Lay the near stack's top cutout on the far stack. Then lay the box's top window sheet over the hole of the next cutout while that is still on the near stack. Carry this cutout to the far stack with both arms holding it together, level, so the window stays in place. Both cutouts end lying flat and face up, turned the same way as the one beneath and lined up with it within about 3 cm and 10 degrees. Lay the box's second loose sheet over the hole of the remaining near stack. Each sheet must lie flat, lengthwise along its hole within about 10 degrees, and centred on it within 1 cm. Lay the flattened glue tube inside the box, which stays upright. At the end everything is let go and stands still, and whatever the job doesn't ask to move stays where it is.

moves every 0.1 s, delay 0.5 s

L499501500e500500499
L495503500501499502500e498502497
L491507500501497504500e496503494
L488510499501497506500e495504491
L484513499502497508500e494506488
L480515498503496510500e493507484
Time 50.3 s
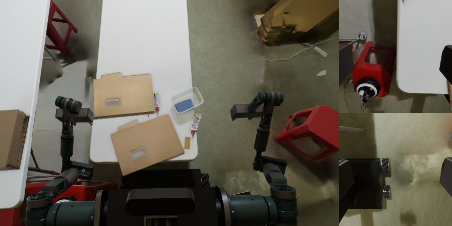C570 R603792346501600501600499505080e614775282 L392792339498600498600502503080e388776277

L476516497504495511500e491507482
L473517497504496513500e490508479
L470517496504497515500e490507478
L468515496505497516500e489507475
L467513495506499517500e488507473
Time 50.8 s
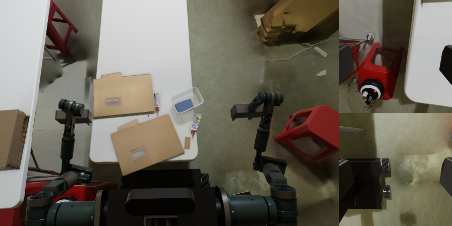C570 R603792346501600501600499505080e614775282 L385797339488599501599512509080e386778272

L467510495506501519500e487506470
L468506494507502520500e486505469
L471502495507505520500e486504467
L475499495507507521500e486502466
L482496496507510521500e485501465
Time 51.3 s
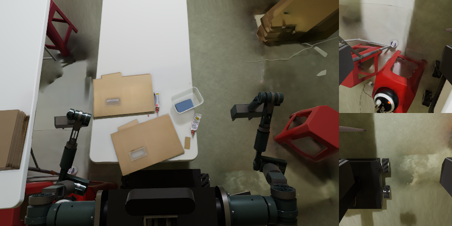C570 R603792346501600501600499505080e614775282 L369805338460591508591538517080e382781261

L490493497506513521500e485499465
L498490497506514521500e485497465
L507489498506517520500e485495465
L517489497505520519500e485493464
L527491495505521518500e485491465
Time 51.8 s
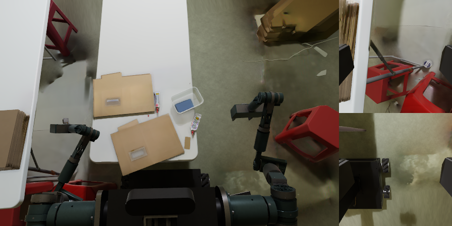C570 R603792346501600501600499505080e614775282 L353806336430567524571568518080e375784243

L537492493504523517500e486490467
L546495489502524516500e486488468
L553498485502525514500e486487470
L560500480501526513500e486485470
L564503473500526512500e487484472
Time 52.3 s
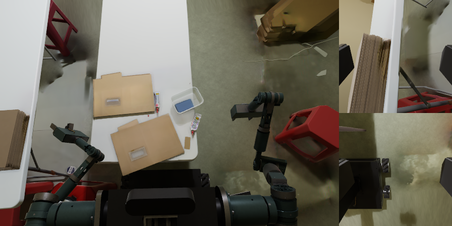C570 R603792346501600501600499505080e614775282 L357799337423532555543590509080e368781225

L567505467500527510500e487483473
L568506461499526509500e488483475
L567506455498525508500e489483478
L564506452498525506500e489483480
L560506449498523505500e490483482
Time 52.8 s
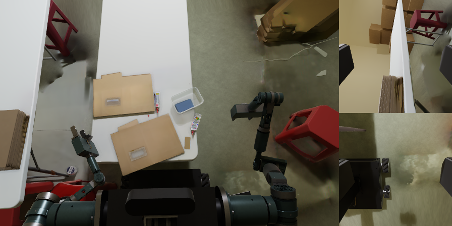C570 R603792346501600501600499505080e614775282 L386796331453509588516599499080e361775208

L556505447498521505500e491484484
L550503447498520504500e491484485
L544501448498519503500e491485487
L538500451498516502500e493486489
L532500456498514502500e494489491
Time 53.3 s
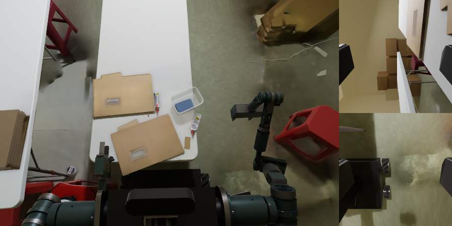C570 R603792346501600501600499505080e614775282 L424798309499506600498600494080e356766196

L526499462498512501500e495490493
L519498470499509500500e496492495
L513498478499506500500e497495497
L507498488499503500500e498497498
L502498496e499498499
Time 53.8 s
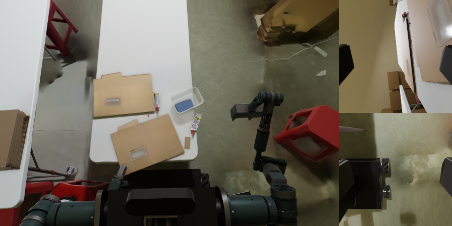C570 R603792346501600501600499505080e614775282 L450799283534511594488599493080e352759189

hold
hold
hold
hold
hold
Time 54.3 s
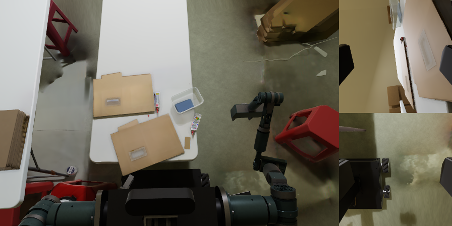C570 R603792346501600501600499505080e614775282 L459799271545513588487599492080e351756186

hold
L501505501500498500500e505503498
L502516504500494500500e518511494
L506528508499490499500e533520490
L511535511498487498500e547526490
L516537513499485497500e556529493
L520533514499485496500e560529498
L523527514499487496500e557524502
L521518512499490497500e547518505
L514509508499494498500e529510504
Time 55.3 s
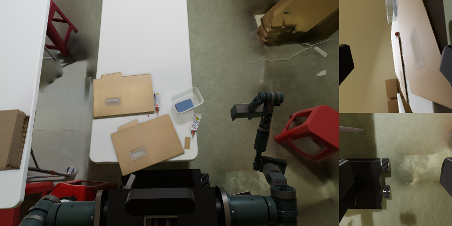C570 R603792346501600501600499505080e614775282 L460808273536514592488599490080e361761184

L506503504e512504502
hold
hold
hold
hold
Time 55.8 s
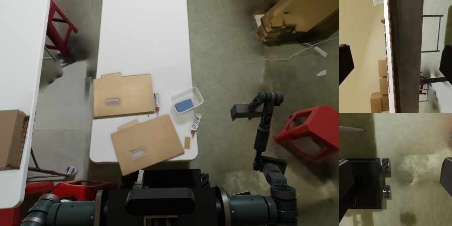C570 R603792346501600501600499505080e614775282 L470822279514514598497599486080e387773184

L500501500
L500503500
L500503500
L500502500e506497494
L500502500e507496493
L499503499
L500503500
L500503500
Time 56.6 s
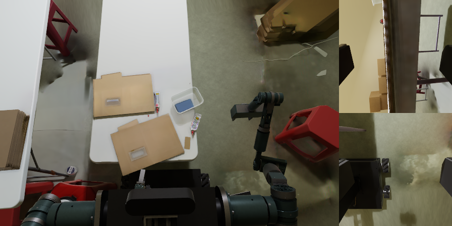C570 R603792346501600501600499505080e614775282 L471823279513514598497599486080e390774185

hold
L501502500
L500502500
L500502500e505498496
L500502500e505498496
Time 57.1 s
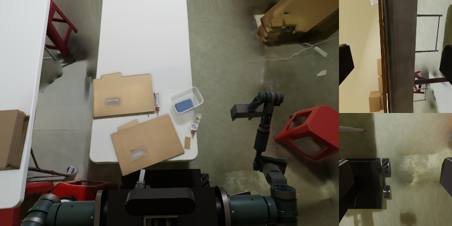C570 R603792346501600501600499505080e614775282 L471825279513514598498599486080e391773183

L499503500
hold
hold
hold
hold
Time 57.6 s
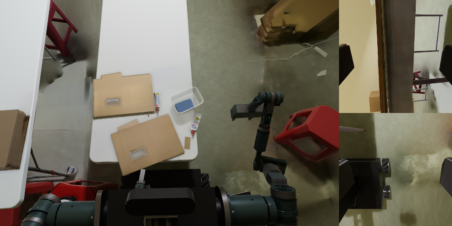C570 R603792346501600501600499505080e614775282 L471826280513514598498599486080e392773183

hold
L501501506
L502501512
L502501514
L502501513
L502500514
L502500514
L501501512
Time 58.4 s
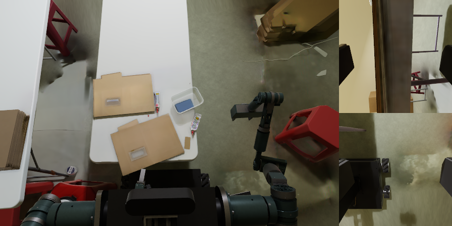C570 R603792346501600501600499505080e614775282 L471827281513514598498599486080e393774183

L501502512
L502502513
L502502514
L502502514
L502502513
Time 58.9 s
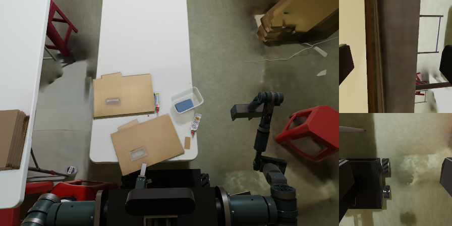C570 R603792346501600501600499505080e614775282 L472827288513514598498599486080e395776186

L501504510
L501505508
L501507504
L500509501
L500505495
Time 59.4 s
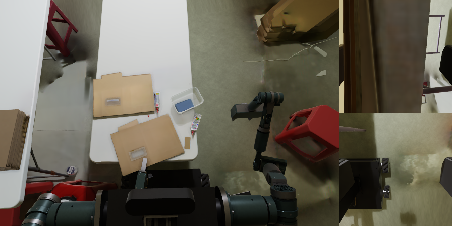C570 R603792346501600501600499505080e614775282 L473828295513514598498599486080e396778190

L500501490
L500501487
L500501486
L500501486
L500501491
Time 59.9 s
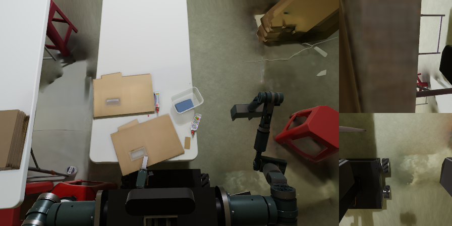C570 R603792346501600501600499505080e614775282 L473831298513514598498599487080e398779193

L500501491
L500500487
L500501487
L501501489
L500501491
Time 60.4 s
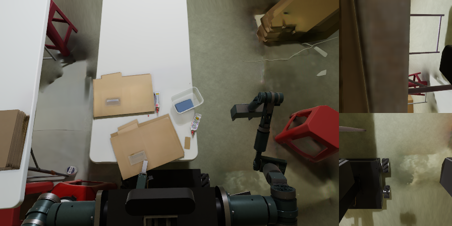C570 R603792346501600501600499505080e614775282 L473831292513513598498599487080e397778190

L500498495
L500495499
L500493500
L500491500
L502489498503499500481
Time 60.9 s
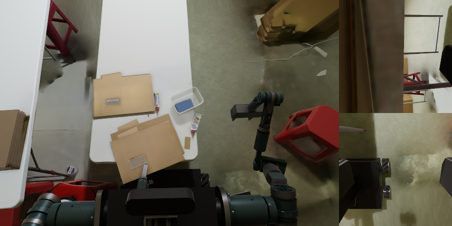C570 R603792346501600501600499505080e614775282 L474831286513513598498599487080e397777188

L504488497505499499481
L505489498505500499479
L504488498506500499484
L505488498506501499480
L505489498506501499483
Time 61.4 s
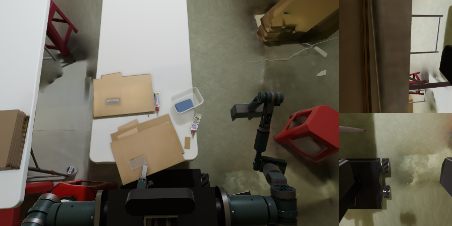C570 R603792346501600501600499505080e614775282 L473828285512513598498599487074e396776186

L503494499503500499494
hold
Le498502504
Le498502504
hold
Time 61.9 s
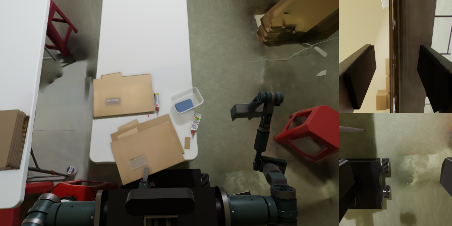C570 R603792346501600501600499505080e614775282 L476822283513502599499600498036e397777188

hold
hold
L499500500500500500467
L500500500500500500467
L500500500500500500490
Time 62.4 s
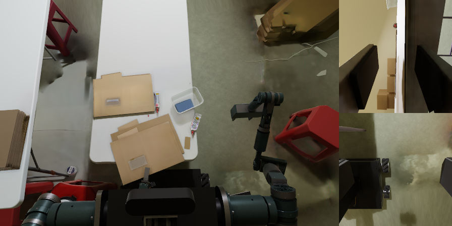C570 R603792346501600501600499505080e614775282 L477820284513500599501600500033e398778189

hold
hold
hold
L500498500
L500496500
L500492500
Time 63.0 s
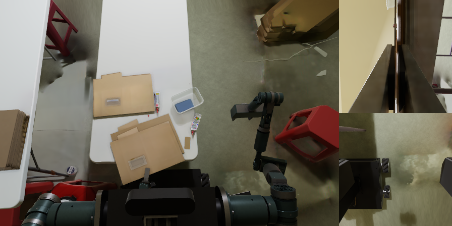C570 R603792346501600501600499505080e614775282 L477821283513501599501600499002e397778189

L500488500
L500487499
L500487499
L500487500
L500486500
L500486500
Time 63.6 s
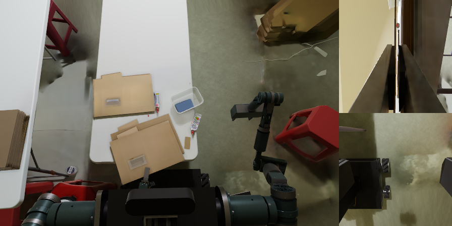C570 R603792346501600501600499505080e614775282 L477818284513500599500600500002e397777188

L499486500
L499486500
L500487499
L500487499
L500487500
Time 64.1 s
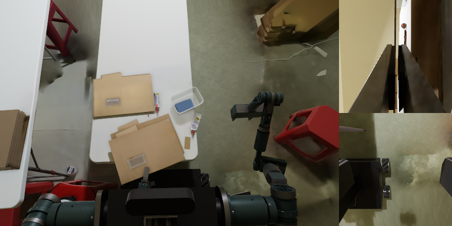C570 R603792346501600501600499505080e614775282 L477810284513500599500600500002e395775185

L500486500
L500490499
L500497499
L500500500
hold
